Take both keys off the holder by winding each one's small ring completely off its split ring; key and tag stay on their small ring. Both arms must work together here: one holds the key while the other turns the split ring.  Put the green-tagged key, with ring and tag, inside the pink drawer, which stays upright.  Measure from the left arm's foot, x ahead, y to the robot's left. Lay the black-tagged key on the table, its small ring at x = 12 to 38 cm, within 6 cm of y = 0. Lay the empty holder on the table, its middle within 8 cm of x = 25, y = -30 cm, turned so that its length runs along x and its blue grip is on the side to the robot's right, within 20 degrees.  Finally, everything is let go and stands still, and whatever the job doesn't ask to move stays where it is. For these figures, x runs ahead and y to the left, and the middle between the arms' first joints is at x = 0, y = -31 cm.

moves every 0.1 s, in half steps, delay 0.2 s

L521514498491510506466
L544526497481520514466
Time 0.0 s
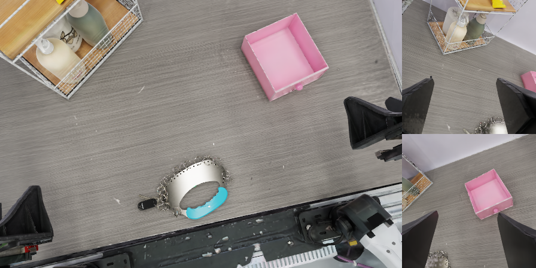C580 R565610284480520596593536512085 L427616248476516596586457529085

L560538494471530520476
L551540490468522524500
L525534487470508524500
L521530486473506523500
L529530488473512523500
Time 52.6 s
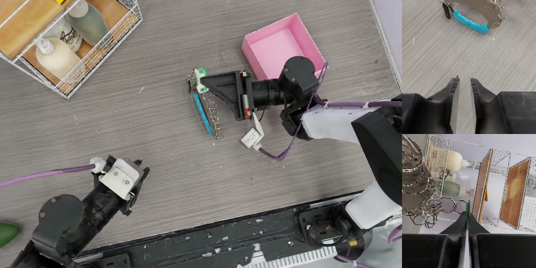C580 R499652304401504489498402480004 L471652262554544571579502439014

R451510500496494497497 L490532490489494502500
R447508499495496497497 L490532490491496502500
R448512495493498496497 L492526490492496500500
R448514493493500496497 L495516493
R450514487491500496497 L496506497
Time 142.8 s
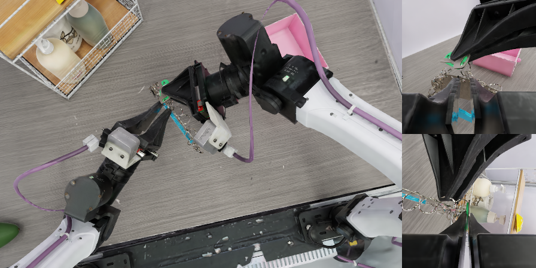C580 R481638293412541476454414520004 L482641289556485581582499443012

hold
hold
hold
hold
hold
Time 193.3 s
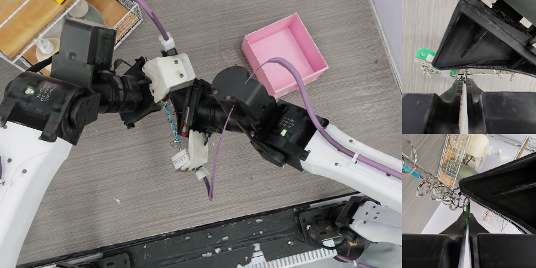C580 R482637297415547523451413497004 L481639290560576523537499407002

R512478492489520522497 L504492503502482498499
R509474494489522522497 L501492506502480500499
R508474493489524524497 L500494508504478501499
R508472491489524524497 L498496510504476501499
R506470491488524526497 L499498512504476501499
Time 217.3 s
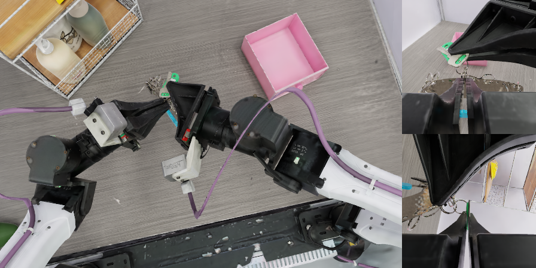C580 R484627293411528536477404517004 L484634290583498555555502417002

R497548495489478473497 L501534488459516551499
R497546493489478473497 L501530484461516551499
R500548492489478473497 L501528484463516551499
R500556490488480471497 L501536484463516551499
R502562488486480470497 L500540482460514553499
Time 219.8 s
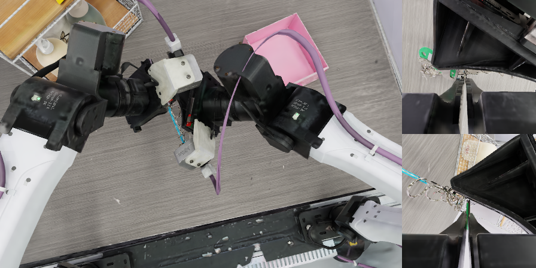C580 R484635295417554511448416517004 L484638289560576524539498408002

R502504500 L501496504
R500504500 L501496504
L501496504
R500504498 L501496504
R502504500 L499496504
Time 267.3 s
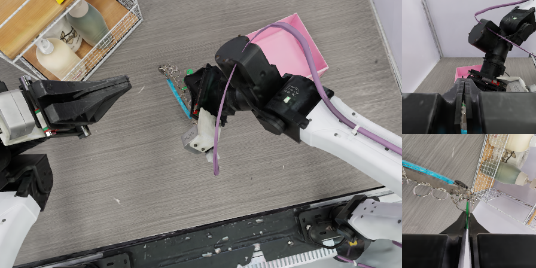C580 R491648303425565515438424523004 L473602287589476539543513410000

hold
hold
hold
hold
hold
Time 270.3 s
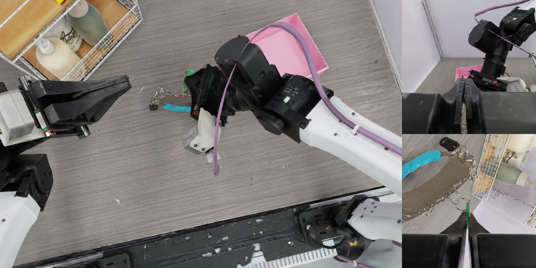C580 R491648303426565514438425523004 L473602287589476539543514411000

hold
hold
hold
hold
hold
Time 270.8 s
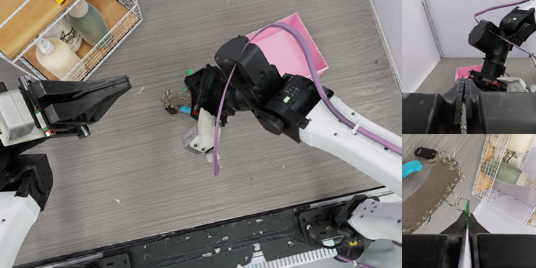C580 R491648303426565514438425523004 L473602287589476539543514411000

hold
hold
hold
hold
hold
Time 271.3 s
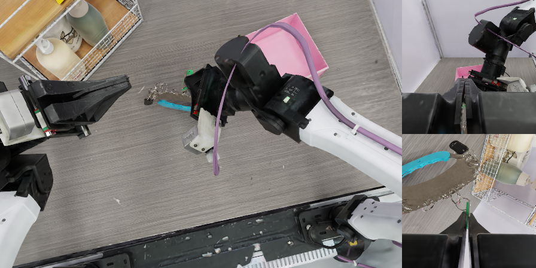C580 R491648303426565514438425523004 L473602287589476539543514411000

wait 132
R497490495501502504497 L504526493495494503515
R494480489502506509497 L505554485489488506515
R491472486503508513497 L508576479482484508514
R490464479506510518497 L510586473479482510500
R489462475508510518497 L515584477479482512500
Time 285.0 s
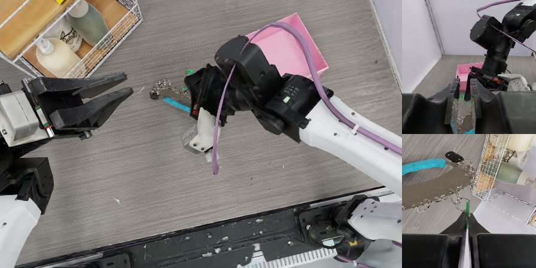C580 R491648303425565515439424525004 L472605287588478543546511412014

R490460478510510521497 L516590481477480512500
R490462481510512521497 L514588484477480513500
R491464486510512521497 L513586486477478513500
R493466486510514521497 L510578490477478513500
R492464488512514521497 L510574490477480513500
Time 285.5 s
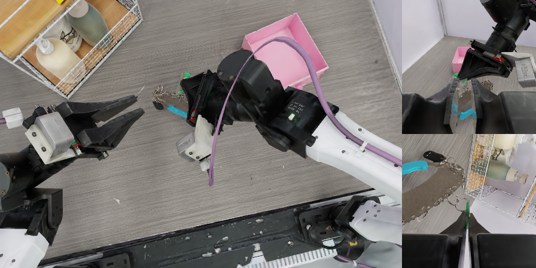C580 R489644300421559519446419526004 L474617283584488553554505416015

R494464491512514521497 L509568494481482512500
R494464491512514521497 L509564494486484509500
R493464492512514523497 L511560494490486508500
R495468493512514523497 L514552493494488507500
R497468495512514523497 L515542495496488507500
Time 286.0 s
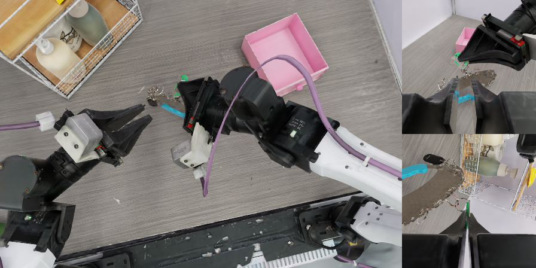C580 R488641297418550527456414526004 L476629283576501566566498425015

R496468497513514523497 L517538495499488506500
R498466500513514525497 L519534498499488506500
R498468500513514525497 L517534497499490506500
R500468500512512521497 L515524499501494504500
R500468500511508517497 L513522499501494504500
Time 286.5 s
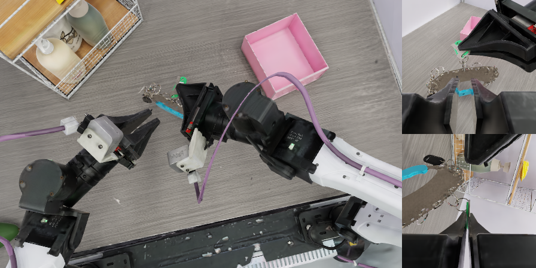C580 R487640296416543533465410526004 L478636284569507572572497431015

R500468498509506514497 L515520499501494504500
R500472498508504512497 L519516498
R503476496508504510497 L521516498502496502500
R501480496507502508497 L520514500502494502500
R500486498505502505497 L521506498
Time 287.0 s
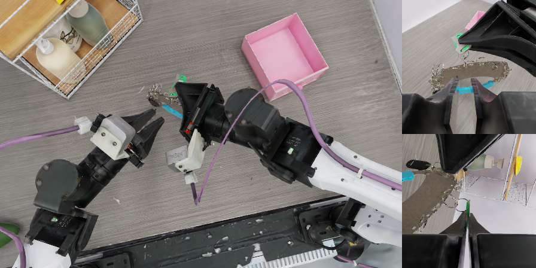C580 R487638297415537537471408525004 L480639285564510576577498436015

R500494500 L515500497
L511496498
R500506500 L511494496506502499500
R500506498 L513494495506504499500
L514492493506506499500
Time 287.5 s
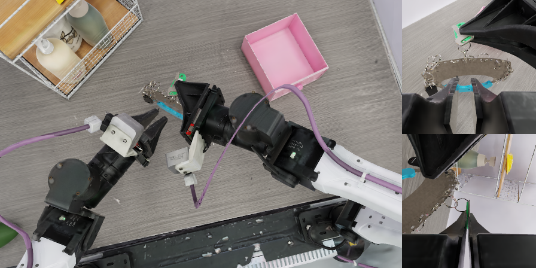C580 R487635296414533539474406523004 L480641286560513579580498440015

L512492492504506499500
L508496493504504499500
L505500495
L505502495
hold
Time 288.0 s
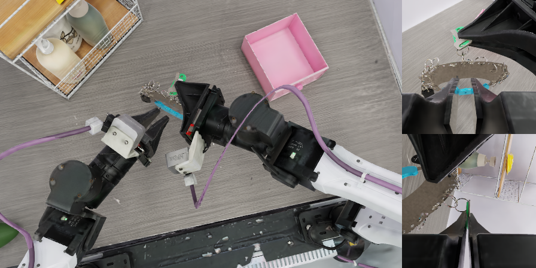C580 R487635296414533539474406523004 L482640286561511579579499439015

hold
hold
hold
hold
hold
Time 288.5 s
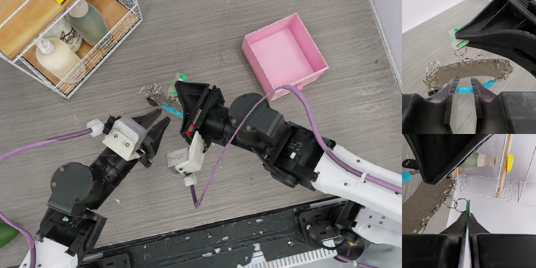C580 R487635296414533539474406523004 L482640285561510579579499439015

hold
hold
hold
hold
hold
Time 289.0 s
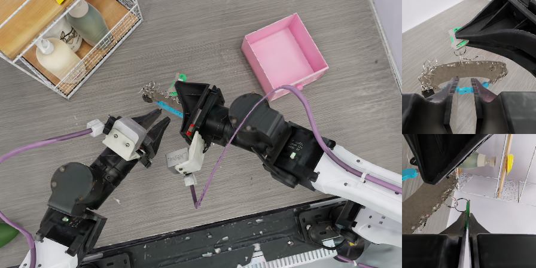C580 R487635296414533539474406523004 L482640285561510578579499439015

hold
hold
hold
hold
hold
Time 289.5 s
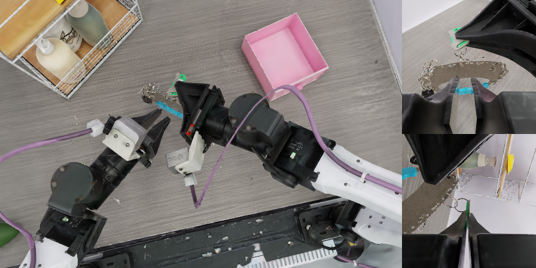C580 R487636296414533539474406523004 L482640285561510578579499439015

hold
hold
hold
hold
hold
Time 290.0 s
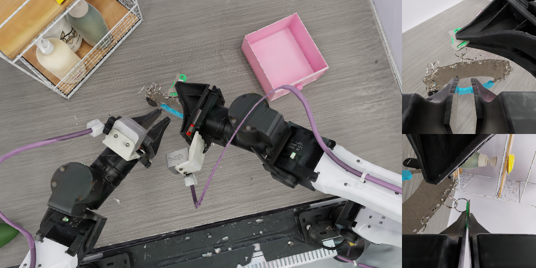C580 R487636296414534539474406523004 L482640285561510578579499439015

hold
hold
hold
hold
hold
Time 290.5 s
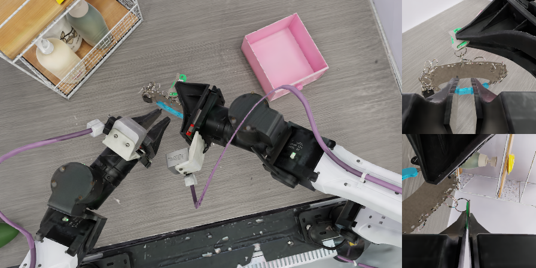C580 R487636296414534539474406523004 L482640285561510578579499439015

hold
hold
hold
hold
hold
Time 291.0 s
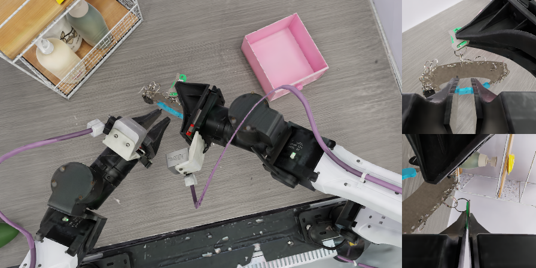C580 R487636296414534539474406523004 L482640285561510578579499439015

hold
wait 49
L503500505493498505500
L506500509485496511500
L509498516481494514500
L507486524480492516500
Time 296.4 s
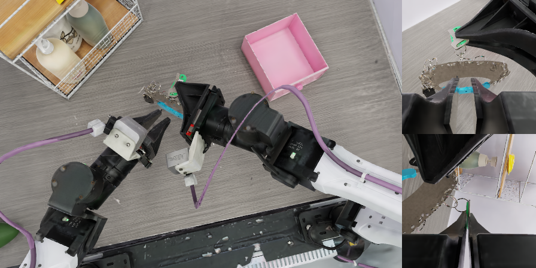C580 R487636296414534539474406523004 L482642285561512578579499438015

L504492528477490520500
L501508525473490523500
L501516523470490524500
L500518520470488524500
L497516514478490518500
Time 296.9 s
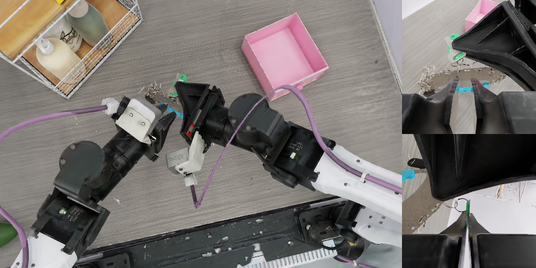C580 R487636296414534539474406523004 L485639288559526577580498440015

L494512509487492514500
L491510506492494509500
L492502509497496505500
L496496509
L498492512
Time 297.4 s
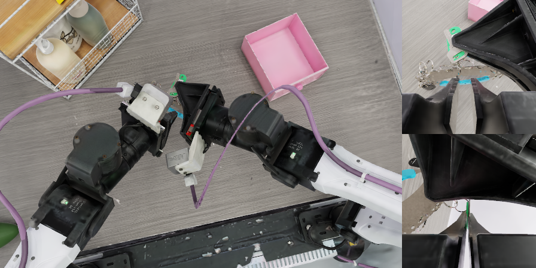C580 R487636296414534539474406523004 L486641288554538575582498442015

L498490512
L498490510
L499494506
hold
hold
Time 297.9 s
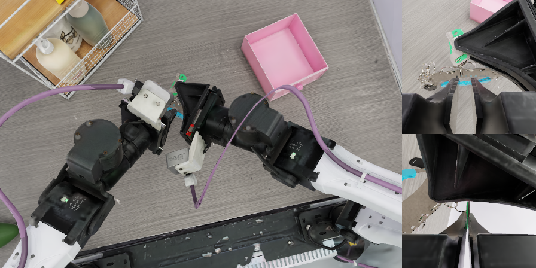C580 R487636296414534539474406523004 L485641289553539575582499443015

hold
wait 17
L499502504
L501504506
L502506511
L506506511
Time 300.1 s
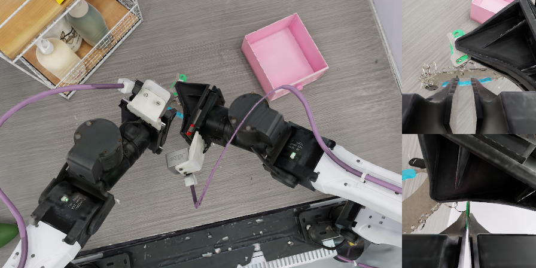C580 R487636296414534539474406523004 L485641290553539575582499443015

L505500513
L505496515
L505492517
L505492517
L503490515
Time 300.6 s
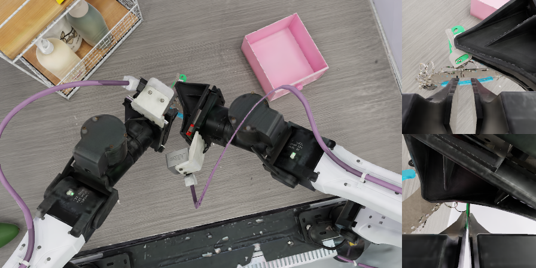C580 R487636296414534539474406523004 L486644291552542575582499443015

L502488511
L502486511
L502486509
L502486509
L501490506
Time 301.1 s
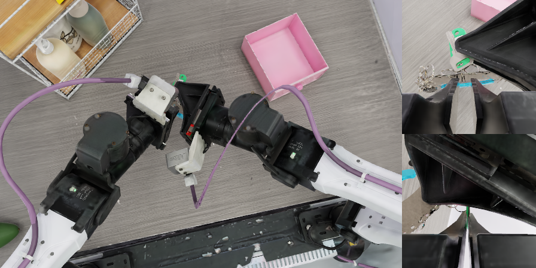C580 R487636296414534539474406523004 L486644292552542575582499443015

L501494504
hold
hold
hold
hold
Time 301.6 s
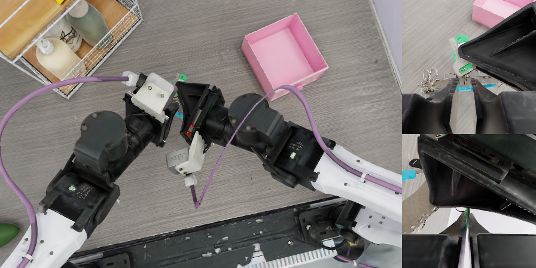C580 R487636296414534539474406523004 L486643293552539576583499444015

hold
hold
hold
hold
hold
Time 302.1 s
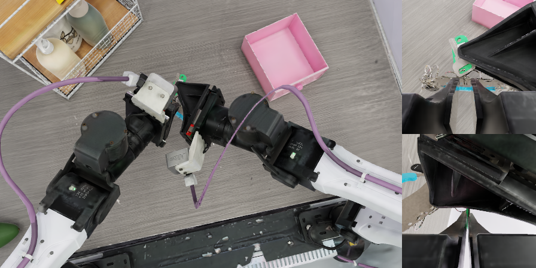C580 R487636296414534539474406523004 L486643293552539576582499443015

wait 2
L500500498500500500485
L500502498500500502485
L500500498500500502492
L498502498
L498500500
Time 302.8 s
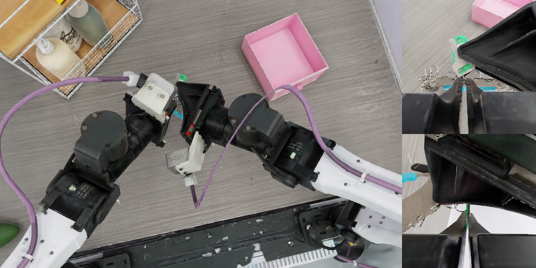C580 R487636296414534539474406523004 L486642293553539576582499443002

hold
hold
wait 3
R502500502 L498502500505504495499
R503502505 L498502502512512490499
R505504505 L498502500517518485499
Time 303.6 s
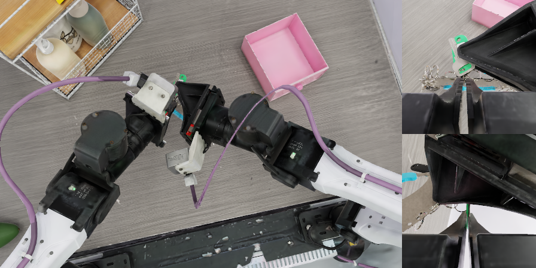C580 R487636296414534539474406523004 L486643293552539576582500443002

R507506506 L500502498522524482499
R509506506 L503502495525526481499
R509506508 L503502495525528481499
R507502506 L505500495525528479499
R505502505 L507500495525528479499
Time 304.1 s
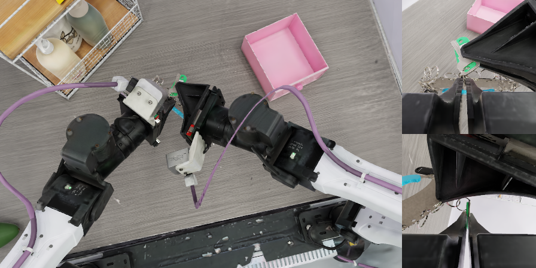C580 R487636296414534539473406523004 L486643294562528573577498436002

R505502503 L506500493525528477499
R505502505 L506500493523526476499
R504502503 L504500491521526476499
L502496490520526474499
L501496488515520479499
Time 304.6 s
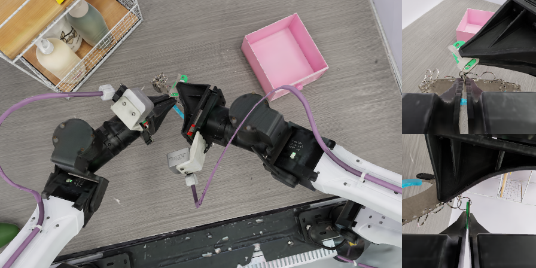C580 R487637296414534539473407523004 L486643294574513566566499425002

L499496485509512486499
L499496484504506491499
L499498484501504494499
R502504498 L499502485
R502506498 L499506485
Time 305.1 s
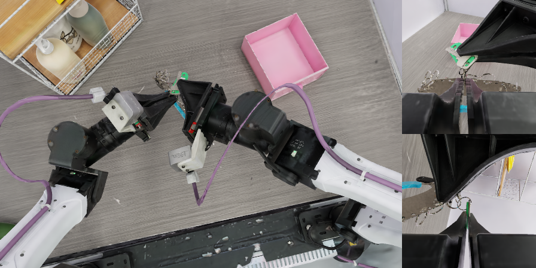C580 R488636297414533539474406523004 L487642295581500559559500419002

R504506499 L499504487
R504506499 L498504491
R504506501 L499502496
R504506501
R504504501
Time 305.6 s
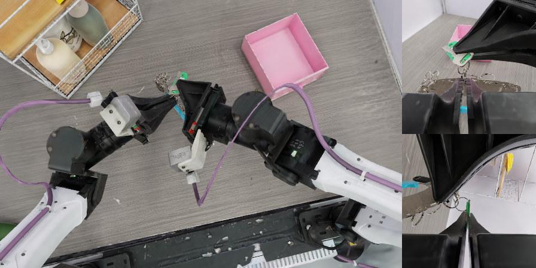C580 R488636297414532539475406522004 L486642294582498558558499418002

R504504501
R504504501
R502504500
hold
hold
hold
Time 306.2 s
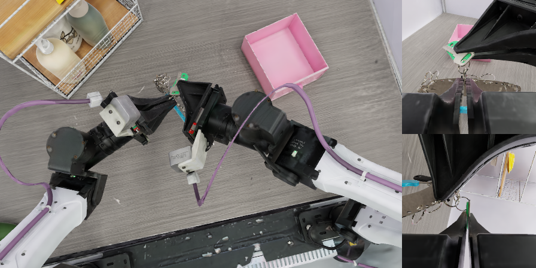C580 R488636297414533538474406523004 L486643293582498558558499418002

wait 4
R502500502
R504500503
R504500503
R505502505
R505502505
R504502503
